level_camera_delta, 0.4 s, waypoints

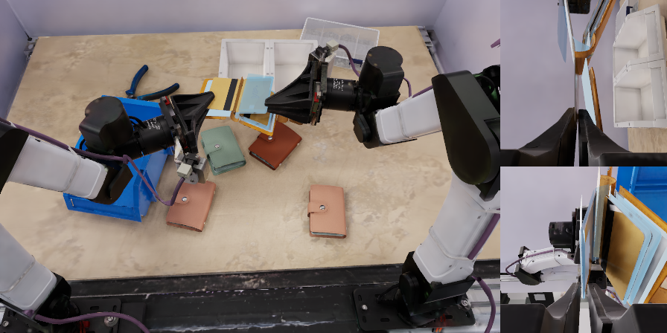R 40 501 446, -99 0 14, 0 100 -2, 6. L -77 517 464, 90 0 43, 3 100 -7, 0. Camera 702, 0 85 53, 100 0 0

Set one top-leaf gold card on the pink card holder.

R500500500501500500494 L464451505505501511499
